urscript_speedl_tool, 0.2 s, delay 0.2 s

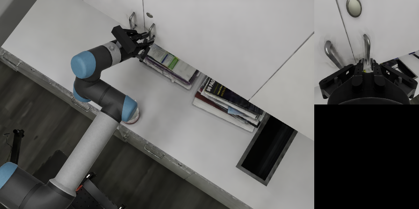R -35 1342 532, 68 53 51, 60 0 -80, 22. Camera 1927, 0 98 22, 100 0 0

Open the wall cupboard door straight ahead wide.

speedl(in_tool([-0.007, 0.010, -0.012, 0.00, 0.00, 0.00]), a=5)
rq_move(254)
